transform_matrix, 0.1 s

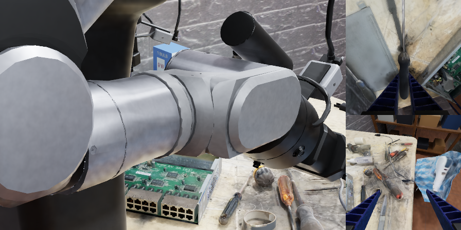R 248 -226 177, 81 11 -57, 16 -99 4, 103. L 286 321 101, 8 -4 -100, -39 -92 0, 21. Camera -301 -571 544, 57 70 -42, 78 -63 0
right matrix: 0.556 0.164 0.815 0.248 0.127 -0.986 0.111 -0.226 0.821 0.041 -0.569 0.177; gripper: 0.103
left matrix: 0.917 -0.390 0.079 0.286 -0.389 -0.921 -0.036 0.321 0.086 0.002 -0.996 0.101; gripper: 0.021

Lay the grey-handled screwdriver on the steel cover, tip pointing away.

left matrix: 0.971 -0.224 0.084 0.260 -0.223 -0.975 -0.021 0.383 0.087 0.002 -0.996 0.091; gripper: 0.000
